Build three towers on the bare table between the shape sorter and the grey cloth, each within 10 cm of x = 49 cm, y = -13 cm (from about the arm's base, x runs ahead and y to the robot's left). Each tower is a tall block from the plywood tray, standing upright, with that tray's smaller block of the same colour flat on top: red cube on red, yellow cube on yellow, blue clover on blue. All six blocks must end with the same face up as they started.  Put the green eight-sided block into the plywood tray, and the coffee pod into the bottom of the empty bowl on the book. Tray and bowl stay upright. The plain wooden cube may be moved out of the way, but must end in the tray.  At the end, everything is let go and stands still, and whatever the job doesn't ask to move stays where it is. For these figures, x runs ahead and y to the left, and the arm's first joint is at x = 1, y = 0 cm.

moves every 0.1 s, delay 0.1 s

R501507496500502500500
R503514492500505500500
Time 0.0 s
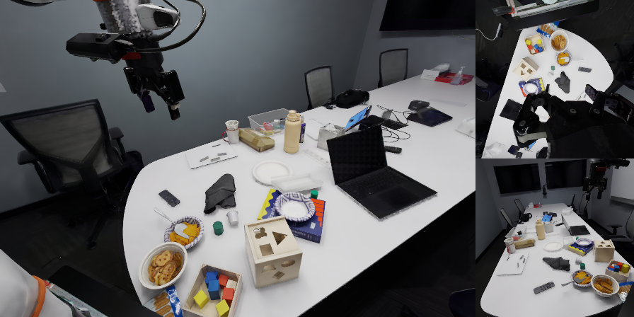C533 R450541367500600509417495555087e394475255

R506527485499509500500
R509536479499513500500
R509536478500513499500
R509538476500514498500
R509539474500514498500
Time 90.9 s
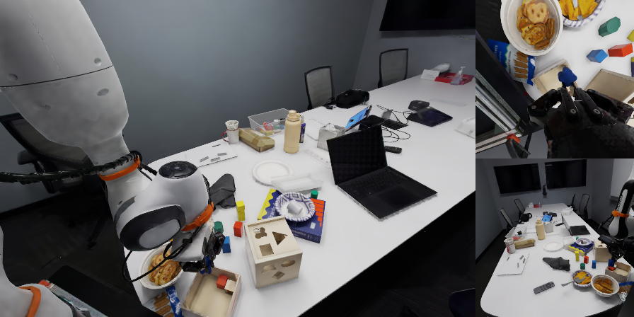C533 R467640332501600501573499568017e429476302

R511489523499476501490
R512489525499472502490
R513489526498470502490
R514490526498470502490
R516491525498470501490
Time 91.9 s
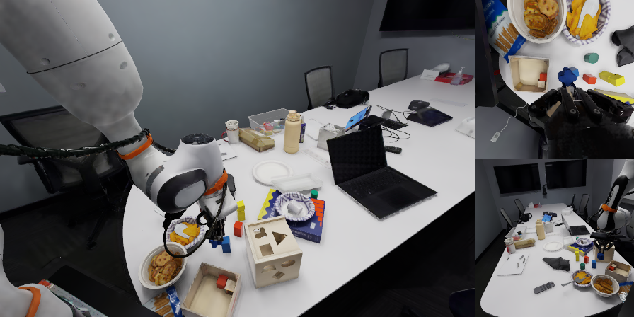C533 R475634352501600502520498598017e429476304

R518511526497475501490
R515518521497482502490
R511521515497488502490e519517524
R510521511497491502490e516516522
R508517509498493501490
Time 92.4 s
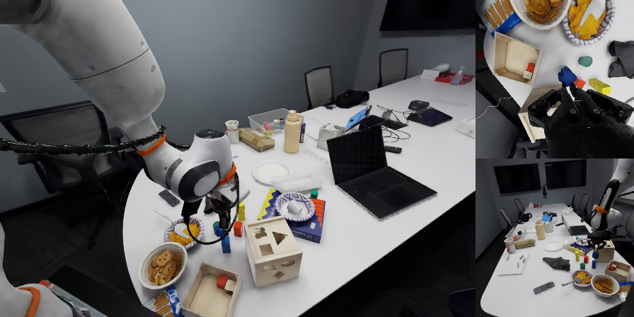C533 R480638361501600501497499600017e435480310

R506512507499495501490
R505510505499496501490
R504509503499497500490
R503509501
R502510501
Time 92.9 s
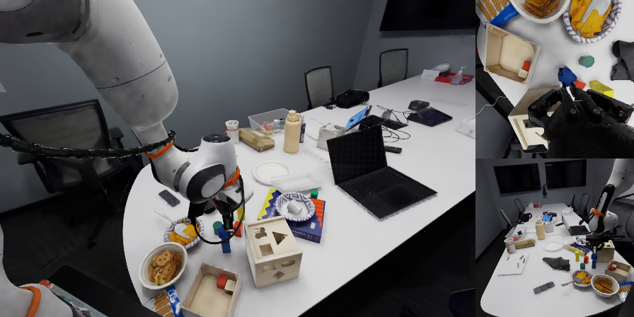C533 R481642363500600500494500600017e438484315

R502510501
R503507500
R503504500
R504502500
R503500500
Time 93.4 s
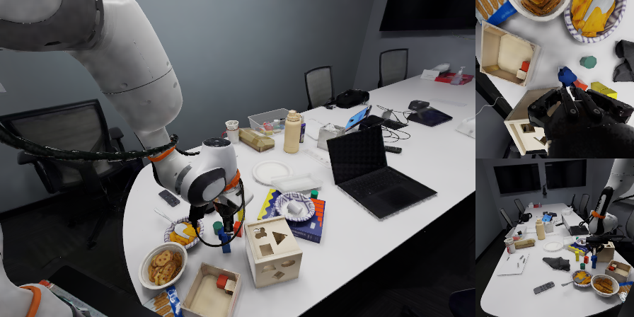C533 R481645363499600500493500600017e440486316

R503500500
R502500500
hold
hold
hold
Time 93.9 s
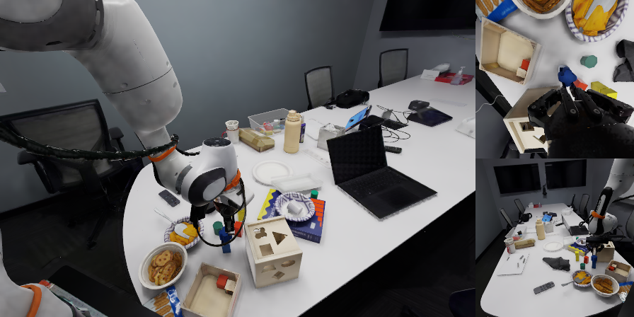C533 R481645363500600500492501600017e439486317

hold
hold
R500502500
R499504499
R499506499
R499507499
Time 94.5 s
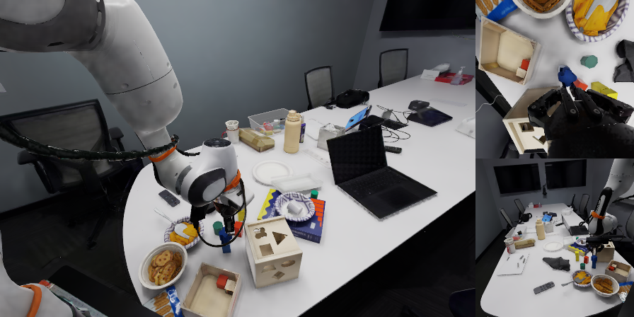C533 R481646363500600500491500600017e439486317

R499506499
R500504499
hold
hold
R500502500500500500536
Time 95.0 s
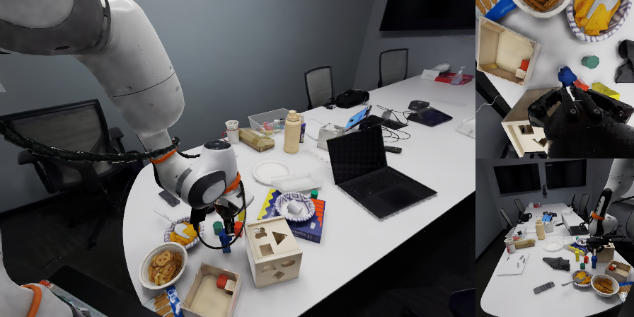C533 R481647363500600500491500600017e440487318

R500502500500500500536
R500502500500500500535
R500501500500500500526
R496492497500500500517
R493485494500500500508
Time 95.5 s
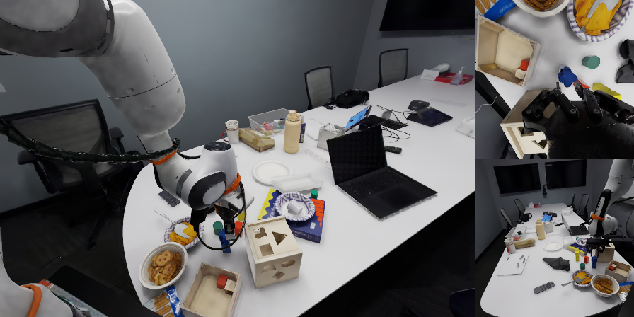C533 R481648363500600500491500600049e440487318

R491466493
R488448491500501500500
R489450477500509501467
R489458462499517501467
R490475449499523502471
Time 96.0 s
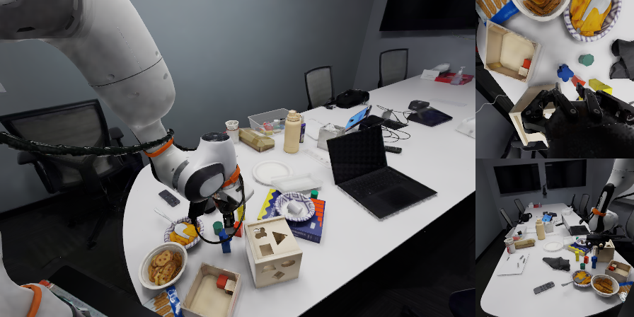C533 R482639362501600501495499600044e436483314

R491489442499526502480
R491501443499526502490
R493508447500524501500
R494510456500520500500
R494515467500515500500
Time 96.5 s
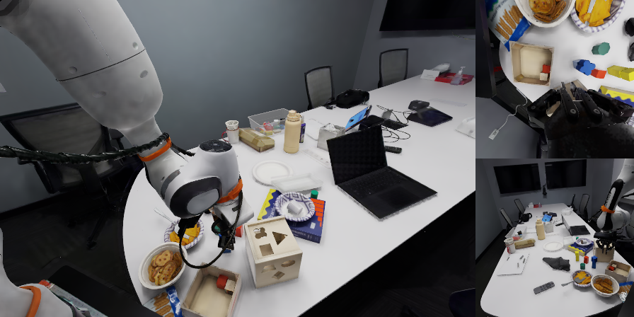C533 R483638344500600500522500597019e434479307

R494518477500510500500
R494520485500507500500
R495519489500505500500
R495517492501504500500
R495513494501503501500
